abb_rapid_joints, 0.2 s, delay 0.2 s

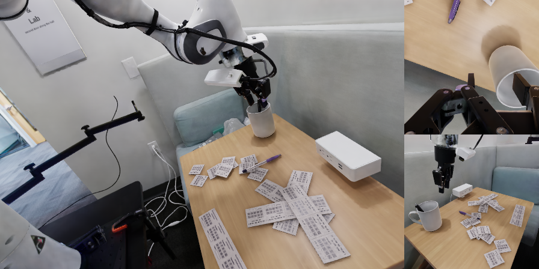R joints 33 37 -17 -104 19 151 -15, 662 208 182, 16 7 -98, -32 95 2, 50. Camera 379 -370 503, 11 87 -49, 87 -32 -37
MoveAbsJ [33.1,36.6,-16.9,-103.9,19.1,150.8,-15.3], vmax, fine, tool0;
g_MoveTo 50.4;

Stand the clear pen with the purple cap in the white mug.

MoveAbsJ [27.9,53.1,-19.4,-79.0,18.9,118.9,-2.4], vmax, fine, tool0;
g_MoveTo 49.7;
